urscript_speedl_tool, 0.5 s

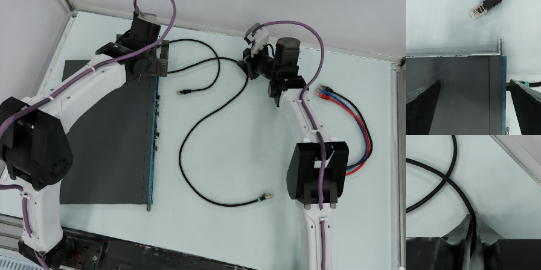R 115 733 481, -62 39 68, 74 0 67, 7. L -186 691 441, -13 75 65, 98 18 -2, 88. Camera 752, -1 95 30, 100 1 0

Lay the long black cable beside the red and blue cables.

speedl(in_tool([0.028, -0.022, -0.056, 0.01, 0.01, 0.00]), a=5) # right
rq_move(255) # right
speedl(in_tool([0.000, 0.000, 0.000, 0.00, 0.00, 0.00]), a=5) # left
rq_move(0) # left
